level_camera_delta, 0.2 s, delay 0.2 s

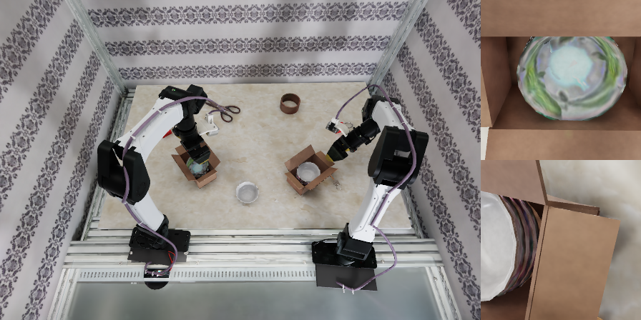R 311 827 498, -57 82 -12, 57 49 67, 71. L -180 764 487, -2 100 -1, 59 0 -81, 92. Camera 925, -2 87 50, 100 2 0

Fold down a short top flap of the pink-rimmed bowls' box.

R494498497499498503499 L500500500500500500501
